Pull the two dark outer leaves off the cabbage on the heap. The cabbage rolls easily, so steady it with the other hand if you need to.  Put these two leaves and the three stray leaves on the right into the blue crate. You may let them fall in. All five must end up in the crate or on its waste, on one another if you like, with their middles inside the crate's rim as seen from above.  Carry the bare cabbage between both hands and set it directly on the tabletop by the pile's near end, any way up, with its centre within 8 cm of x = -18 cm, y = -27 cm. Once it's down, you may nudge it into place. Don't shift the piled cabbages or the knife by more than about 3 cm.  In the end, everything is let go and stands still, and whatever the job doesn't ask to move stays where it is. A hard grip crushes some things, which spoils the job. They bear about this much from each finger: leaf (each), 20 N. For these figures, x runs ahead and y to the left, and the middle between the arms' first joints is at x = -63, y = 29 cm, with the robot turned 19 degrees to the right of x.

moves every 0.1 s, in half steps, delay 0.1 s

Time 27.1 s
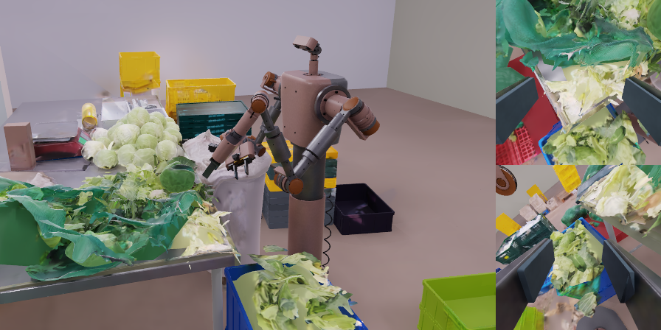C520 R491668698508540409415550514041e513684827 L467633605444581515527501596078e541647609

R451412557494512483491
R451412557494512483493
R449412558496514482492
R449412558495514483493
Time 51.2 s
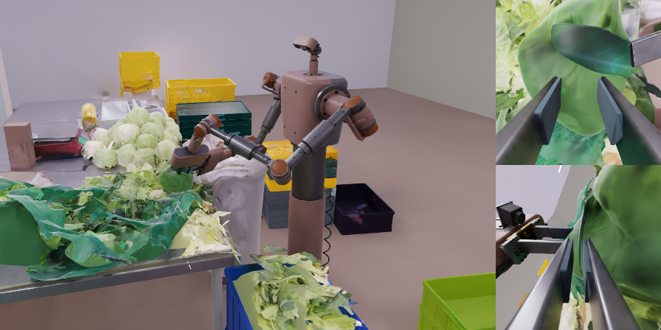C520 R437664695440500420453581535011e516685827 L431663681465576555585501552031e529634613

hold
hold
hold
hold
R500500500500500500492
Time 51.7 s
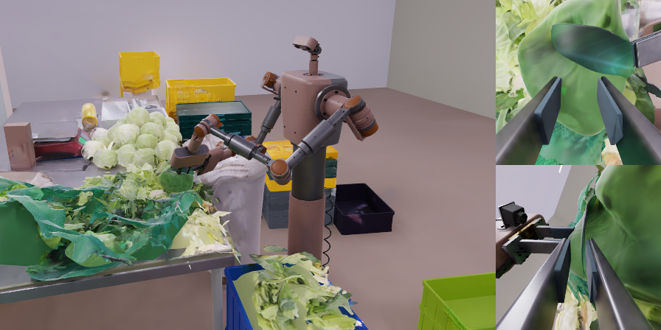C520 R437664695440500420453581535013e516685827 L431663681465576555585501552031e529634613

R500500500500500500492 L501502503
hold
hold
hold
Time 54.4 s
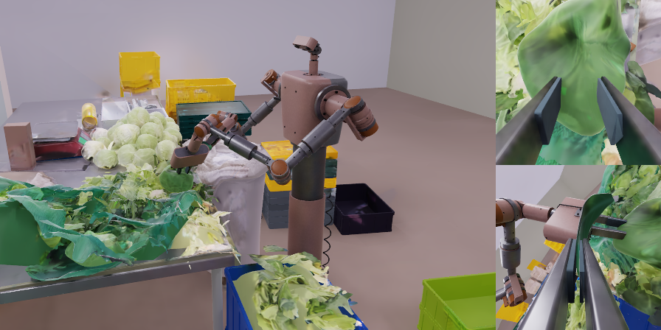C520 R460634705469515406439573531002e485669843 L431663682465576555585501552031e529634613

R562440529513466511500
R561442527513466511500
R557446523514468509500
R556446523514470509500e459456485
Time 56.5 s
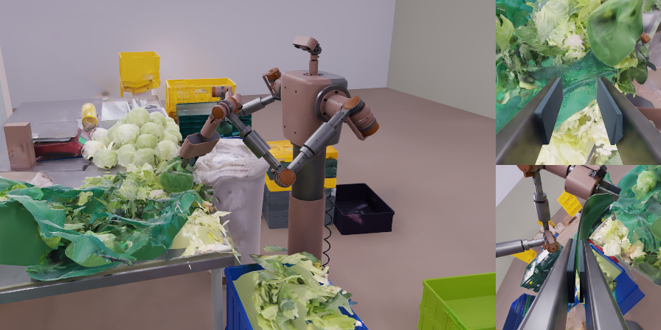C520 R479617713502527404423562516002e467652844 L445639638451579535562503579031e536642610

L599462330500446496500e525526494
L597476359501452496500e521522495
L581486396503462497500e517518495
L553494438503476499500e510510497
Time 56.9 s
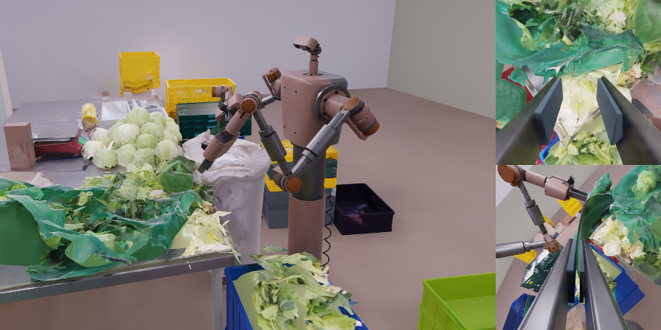C520 R479617713502527404423562516002e467652844 L464634608444581518531501595031e540646609

L522498476500490500500e504504500
L504500495
hold
hold
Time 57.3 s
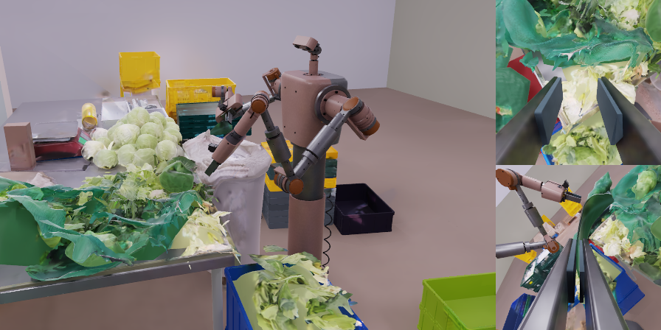C520 R479617712502527404423561516002e467653842 L467633605443581516527500596031e541647609

hold
R507514481500498504500
R514528462503496510500
R522540451505496510500
R524544447504496512500e525534443
R524544445504494512500e530540441
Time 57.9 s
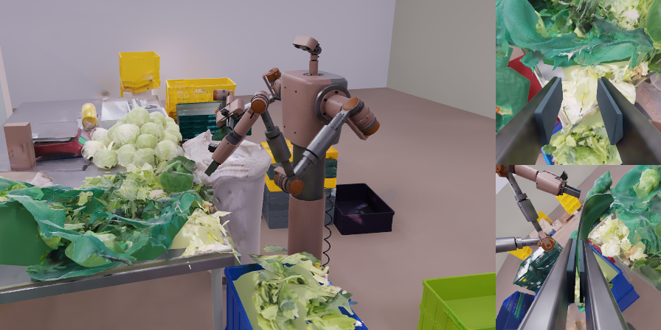C520 R482624704501529404417554515002e468655837 L467633605443581516527500596031e541647609

R520528463502496505500
R518528464502498507500
R520536452502496511500
R524544445504494512500
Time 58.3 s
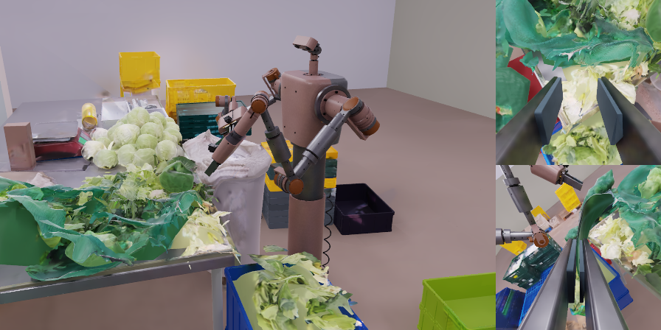C520 R486631695502532405414548515002e472660829 L467633605443581516527500596031e541647609

R518530464504496506500e521520465
R518530464504498508500e526522465
R522538453503496510500
R526546446502494511500
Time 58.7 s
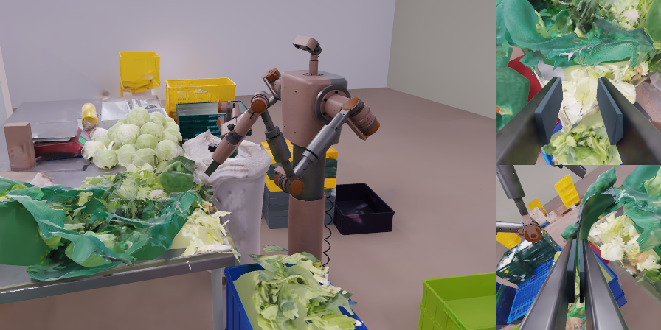C520 R489638687502534406410541513002e475662821 L467633605443581516527500596031e541647609

R517530466502498507500
R516534468504498508500
R520544458503496510500
R524552451505494510500
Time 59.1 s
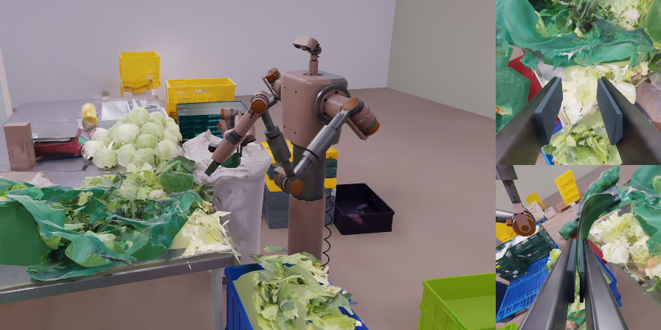C520 R492646678501536407407535512002e478664816 L467633605443581516527500596031e541647609

R517534470504496506500
R517536472502496507500e518510481
R518548464503496510500e523514479
R522560459505496510500
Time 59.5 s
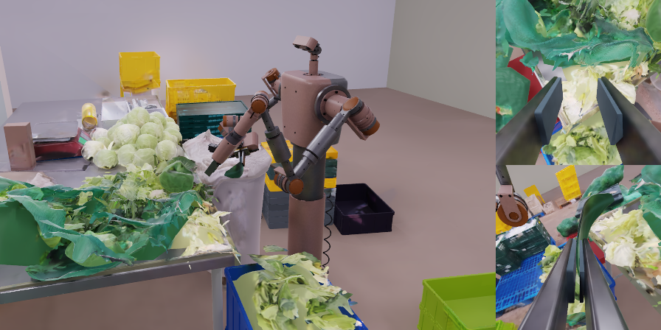C520 R496654671502538407405529510002e480665812 L467633605443581516527500596031e541647609

R516538474502496505500
R515540478502496505500
R517552472503496510500
R521564467505494510500e533518480
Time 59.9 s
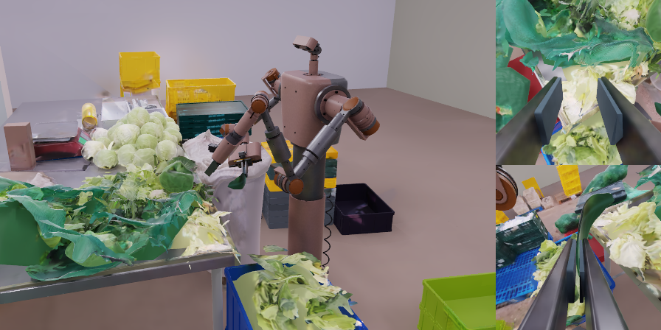C520 R499664665502540408403522508002e484667808 L467633605443581516527500596031e541647609

R516544478502496505500e533518485
R514544480503498503500
R519554473504496508500
R520564469505494510500
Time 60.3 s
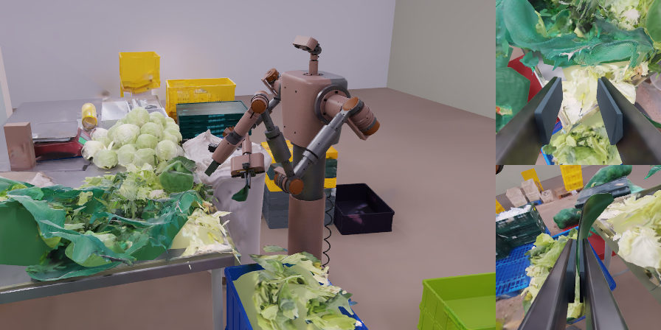C520 R502674660502542409402517505002e489670805 L467633605443581516527500596031e541647609

R514544480502496505500e535518485
R513544481502496505500e543522486
R517556476502498505500
R520568473504496508500
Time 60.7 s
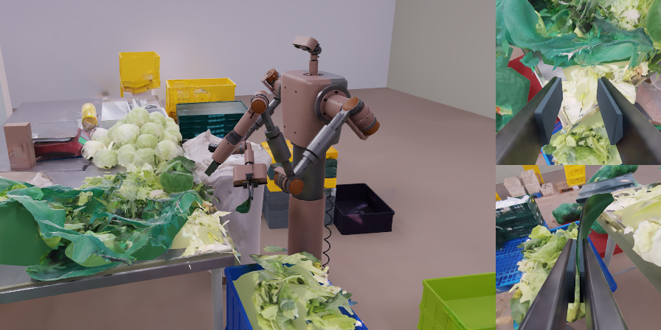C520 R504685655503544410401511502002e495672802 L467633605443581516527500596031e541647609

R515544482502496505500
R512544485503498503500e538516489
R514558484502498505500e554522488
R518570481503498503500
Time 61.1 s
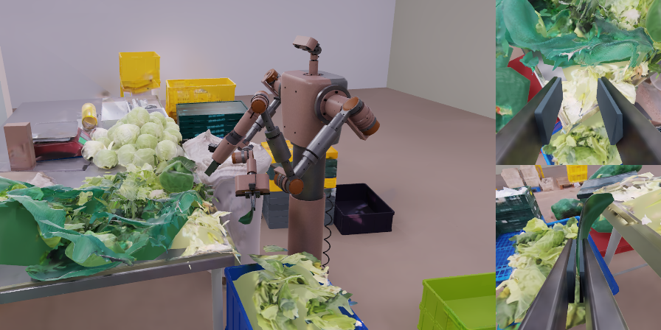C520 R507695652503546411400506500002e500674800 L467633605443581516527500596031e541647609

R513546488
R512546491504500501500e535512492
R512558490503500503500e546516491
R516572491504500501500
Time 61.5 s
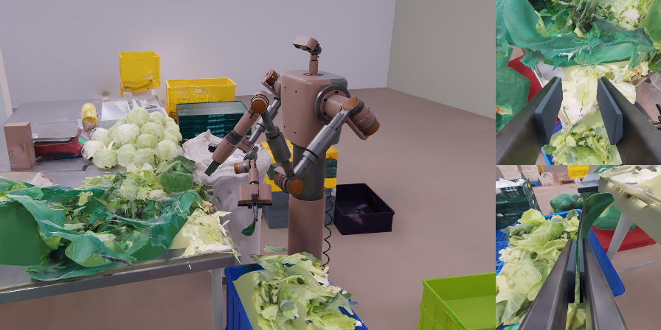C520 R510708649502548412400503499002e507677797 L467633605443581516527500596031e541647609

R512550496
R512548496e534508493
R512560496501500503500e543510492
R514574497
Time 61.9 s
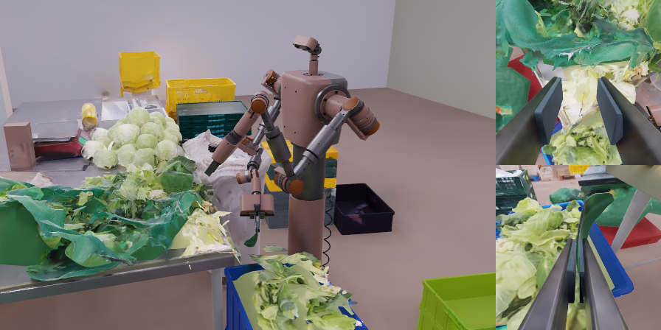C520 R512720648502549413400501499002e513678796 L467633605443581516527500596031e541647609

R511550498
R509544499502500501500e529504491
R508542496e536504488
R509546499503502497500
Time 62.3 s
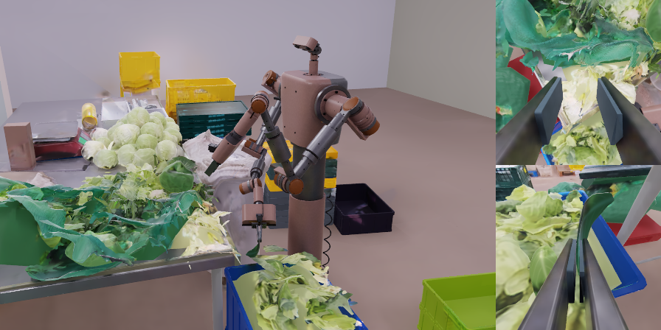C520 R513728648501549413400499498002e517679794 L467633605443581516527500596031e541647609

R507538498
R507528498
R504522500e526502493
R504518500e534504493
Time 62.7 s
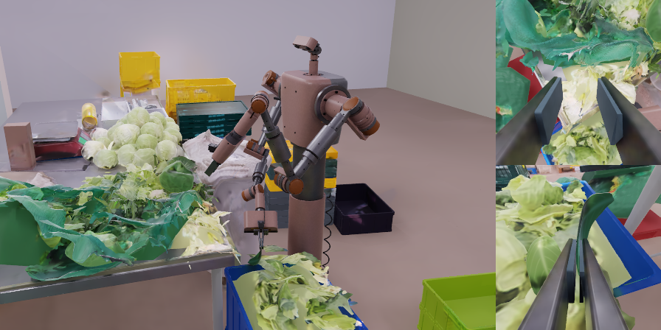C520 R515735648501551414400498497002e521679792 L467633605443581516527500596031e541647609

R504514500501504496500
R504514500
R503512499
R503514499
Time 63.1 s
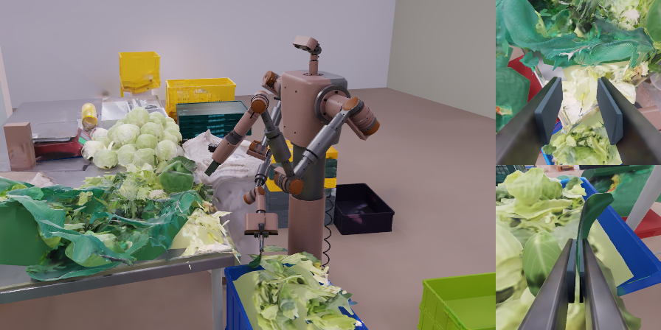C520 R516738648501551414400500499002e523679791 L467633605443581516527500596031e541647609

R503512499
R500506500
hold
hold
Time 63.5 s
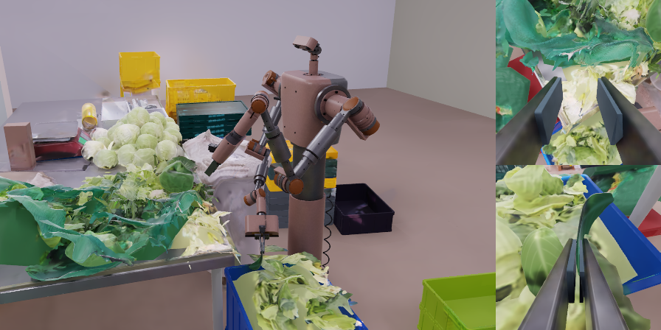C520 R516739647501551414400500499002e521678791 L467633605443581516527500596031e541647609

hold
R500500500500500500540 L500500500500500500540
R500500500500500500540 L500500500500500500540
R500500500500500500528 L500500500500500500528
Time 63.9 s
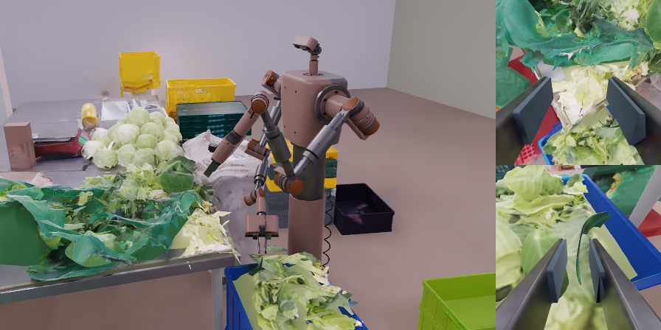C520 R516739647501551414400500499042e521678791 L467633605443581516527500596071e541647609

R500500500500500500506 L500500500500500500507
hold
hold
hold
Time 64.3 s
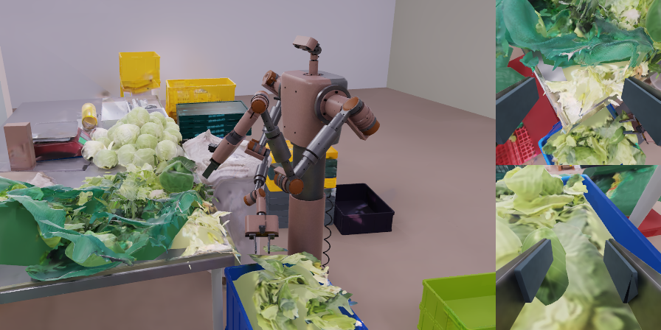C520 R516739647501551414400500499047e521678791 L467633605443581516527500596077e541647609

hold
hold
hold
hold
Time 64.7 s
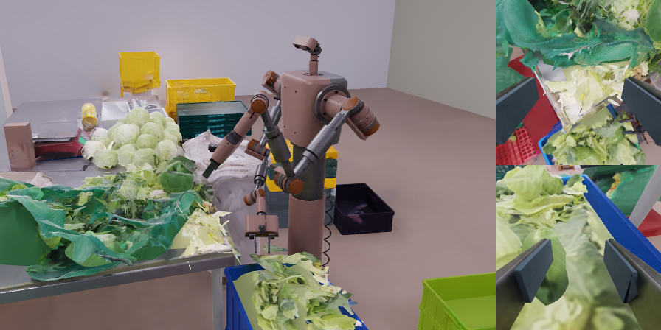C520 R516739647501551414400500499047e521678791 L467633605443581516527500596077e541647609

hold
R502488507
R501478515
R496454533
R494438547e541530558
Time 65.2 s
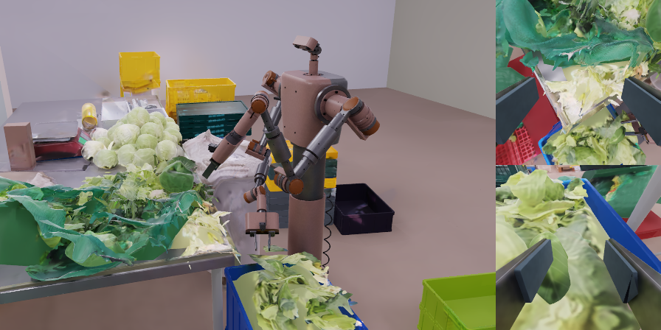C520 R517734650501551414400500499047e523680796 L467633605443581516527500596077e541647609

R482424555498506493500e537528563
R472418560497512486500
R462414563495516483500
R456412561495518479500
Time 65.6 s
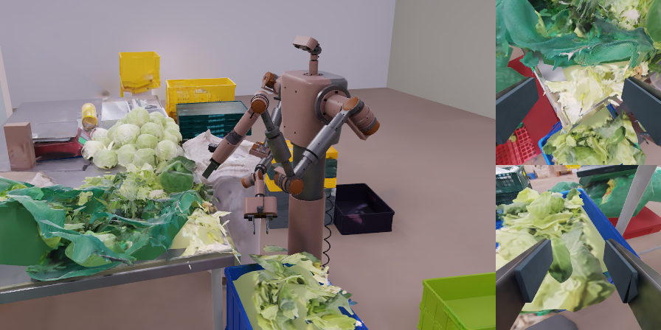C520 R512717661500549413401509505047e528685807 L467633605443581516527500596077e541647609

R456414561495516479500e486510550
R456412563495516479500e474506548
R456412563496516482500
R454410560497518480500
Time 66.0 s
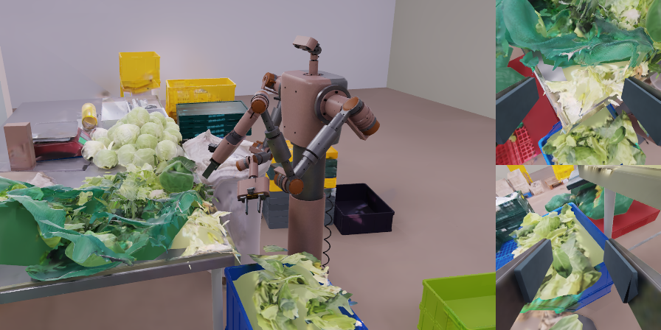C520 R503697675497547412406528518047e527687817 L467633605443581516527500596077e541647609

R456412561495516479500e486502527
R456410561495516479500e475500527
R456414563497516480500
R456410561496518482500
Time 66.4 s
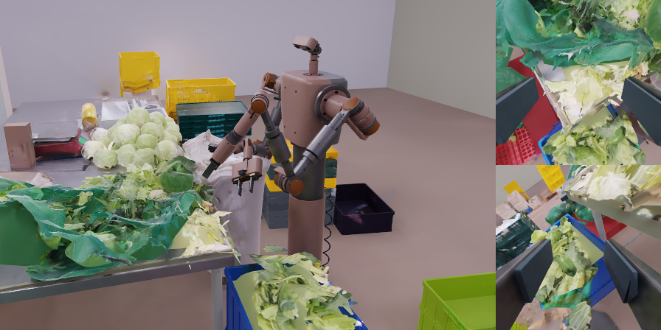C520 R495683687494546411413542528047e525687820 L467633605443581516527500596077e541647609

R456410561494518481500
R456410561495516479500e464494506
R456410561495516479500e452490502
R453408559496516482500
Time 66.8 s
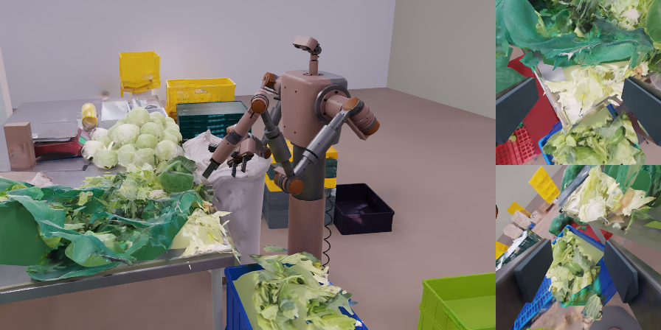C520 R487665699491544411426556536047e521686820 L467633605443581516527500596077e541647609

R454410560495518479500
R454408560495518479500
R456408561494516481500e434476482
R456406561494516481500e423470484
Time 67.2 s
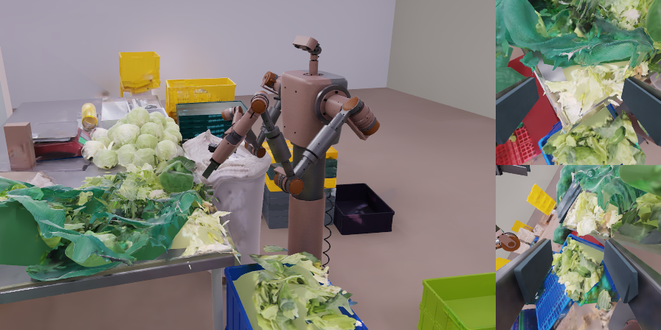C520 R479647711487544411441569542047e511682816 L467633605443581516527500596077e541647609

R456412561496516482500
R458414557496516482500
R468436540496512488500
R480456527498508495500e455476496
